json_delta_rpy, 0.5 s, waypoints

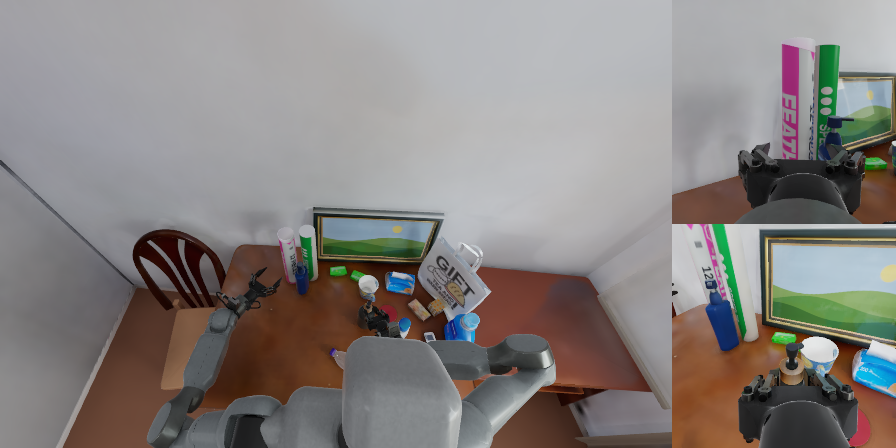R 467 -76 181, 76 36 -54, 42 -91 0, 36. L 582 340 213, 87 -48 -12, -48 -88 1, 89. Camera -43 56 1366, 63 2 -78, 7 -100 3

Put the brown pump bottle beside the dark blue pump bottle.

{"right": {"position": {"x": 3.7, "y": 1.9, "z": 9.0}, "rotation": {"roll": 0.3, "pitch": -0.9, "yaw": -0.1}, "grip": 0.24}, "left": {"position": {"x": -0.2, "y": 0.4, "z": 0.1}, "rotation": {"roll": 0.0, "pitch": 0.0, "yaw": 0.1}}}
